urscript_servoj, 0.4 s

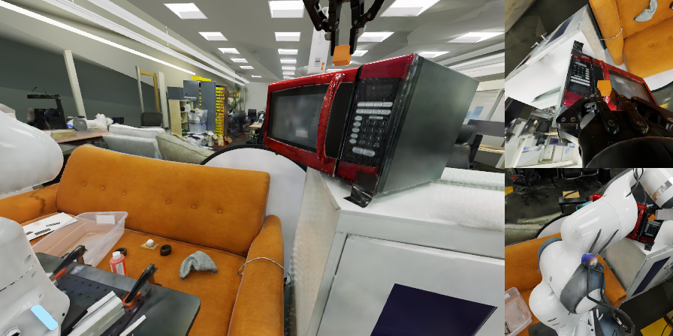R joints -118 -11 42 -96 31 107 -54, 279 -537 928, 46 -23 -86, 44 90 -1, 25. Camera -120 -463 817, 92 18 -34, 22 -97 7
servoj([-2.0600, -0.1896, 0.7311, -1.6687, 0.5455, 1.8611, -0.9455])
rq_move(182)

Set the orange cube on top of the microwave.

servoj([-2.0431, 0.0769, 1.0265, -1.3981, 0.0169, 1.9804, -0.1587])
rq_move(255)
